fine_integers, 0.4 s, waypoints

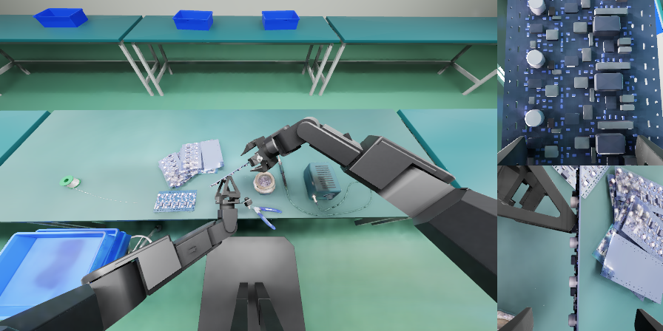R 497 22 249, -2 69 -72, 71 52 48, 63. L 460 109 167, 96 5 27, 22 45 -87, 66. Base. Camera 220 26 702, 50 -1 -87, 0 -100 1
49692,2248,24875,-10073,-24655,-9796,6292,45962,10877,16747,-7494,11267,-9050,6640,0,0,0

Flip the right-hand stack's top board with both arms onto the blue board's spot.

49591,4263,22665,-10142,-24594,-9688,6371,45948,10856,17042,-7312,11239,-9111,2608,-8,-1,1
